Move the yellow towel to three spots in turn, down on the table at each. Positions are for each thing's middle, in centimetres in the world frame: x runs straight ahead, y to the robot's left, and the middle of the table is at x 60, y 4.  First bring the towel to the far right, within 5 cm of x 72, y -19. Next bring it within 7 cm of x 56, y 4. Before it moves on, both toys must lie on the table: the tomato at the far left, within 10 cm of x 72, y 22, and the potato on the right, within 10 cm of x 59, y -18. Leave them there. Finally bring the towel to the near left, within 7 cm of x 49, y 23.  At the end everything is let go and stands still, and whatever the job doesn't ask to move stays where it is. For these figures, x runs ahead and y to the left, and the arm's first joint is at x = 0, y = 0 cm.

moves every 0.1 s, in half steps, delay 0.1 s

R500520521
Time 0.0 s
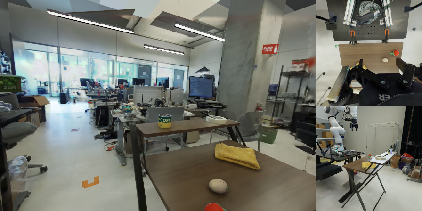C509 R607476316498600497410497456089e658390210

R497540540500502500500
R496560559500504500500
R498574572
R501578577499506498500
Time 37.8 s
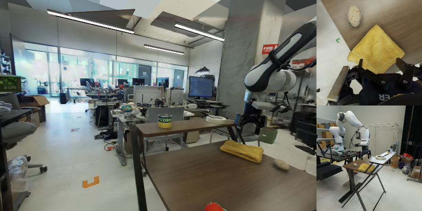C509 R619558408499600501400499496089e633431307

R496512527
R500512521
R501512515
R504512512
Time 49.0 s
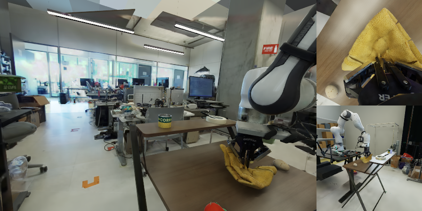C509 R582570359501600500406501534010e612418290

R483510511
R493506508
R500504504
hold
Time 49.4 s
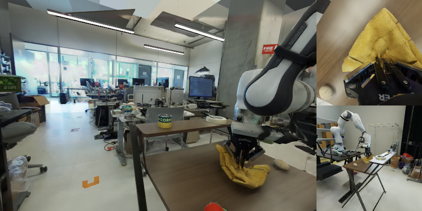C509 R579572361500600501406500534010e611419291

R505500497
R506500494
R506500494
R504500495
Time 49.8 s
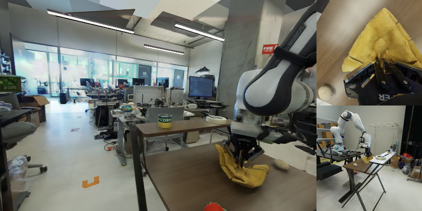C509 R579572361500600501406500534010e611420292

R504500495
R504500495
R502500495
R502498495
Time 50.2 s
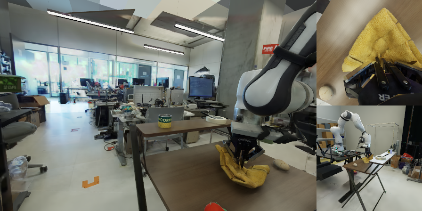C509 R579572361500600500406500534010e612420292

R503498496
R503498496
R501498497
R501498497
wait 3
R501498497500500500540
R501498497500500500540
R501498497502500499540
R499496503503500501540
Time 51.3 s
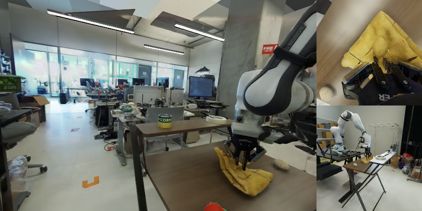C509 R580572360501600499406501534024e612420292

R497496504503500501540
R497496504503500501540
R498496505503500501540
R498496505503500501534
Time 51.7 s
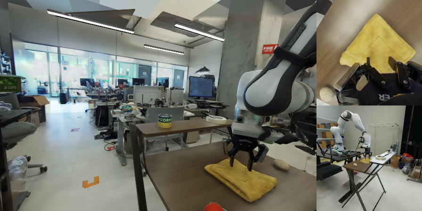C509 R580572360501600499406501534059e612420292

R498496505503500501525
R499496503503500501516
R500498500502500499507
R502498499
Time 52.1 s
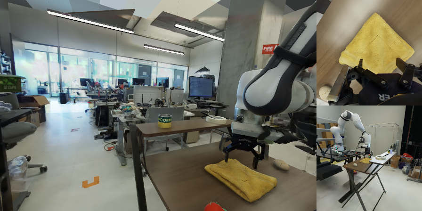C509 R580572361500600500406500534089e612420292

hold
hold
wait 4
R498474496
R494446494
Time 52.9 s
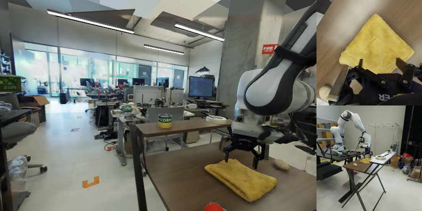C509 R579571360500600500406500533089e612419291

R477434474
R461430453
R454438436
R448458426
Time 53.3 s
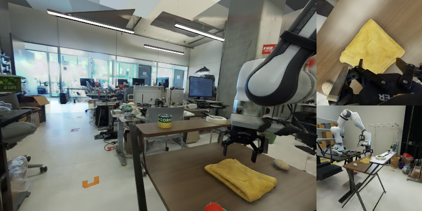C509 R575563358500600502406499533089e612414286

R448478421
R447490422
R465498444
R464498449
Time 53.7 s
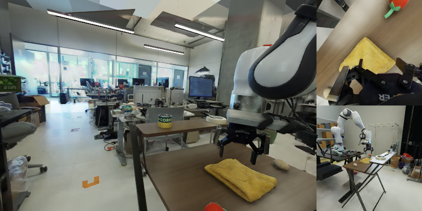C509 R565560346500600501406500533089e609410280

R459498449
R450496441
R460496456
R456496451
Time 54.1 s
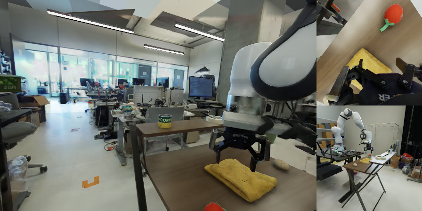C509 R559560338501600500406501533089e607409276

R453496450
R445498444
R456498456
R453498455
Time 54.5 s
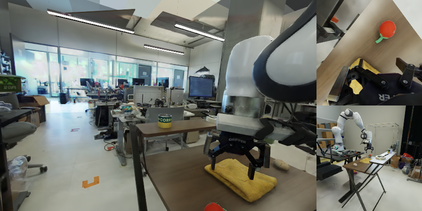C509 R551560329501600500406501533089e604408272

R456498456
R457498457
R459498461
R468498470
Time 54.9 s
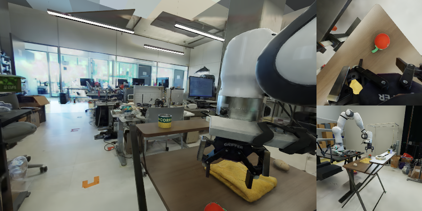C509 R545560322501600500406501533089e601408269

R472498478
R477498483
R479500486
R480500488
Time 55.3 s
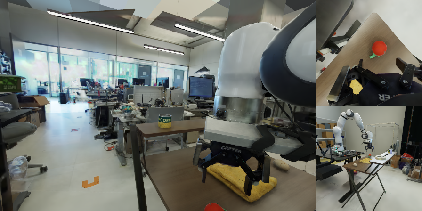C509 R541560318501600500406501533089e600408267

R480500488
R481500490
R478500489
R480500493
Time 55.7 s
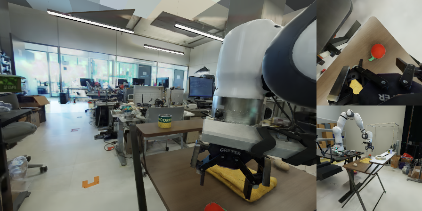C509 R539559315501600500406501533088e599408266

R485500497
R487500500
R488500504
R491500505
